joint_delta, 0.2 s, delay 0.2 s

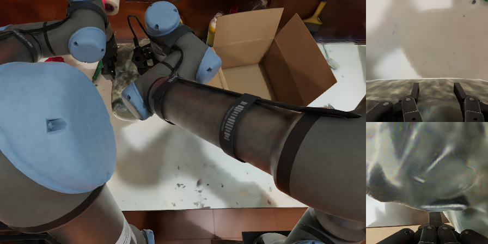R joints -46 -109 -104 -50 79 -60, 560 21 256, 23 -5 -97, 95 23 21, 1. L joints -81 -109 -102 -59 90 -82, 585 221 245, 0 0 -100, 100 1 0, 45. Camera 72 8 908, 44 -3 -90, -2 -100 2

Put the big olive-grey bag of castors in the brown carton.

R508475496532502506499 L506483485530495508501
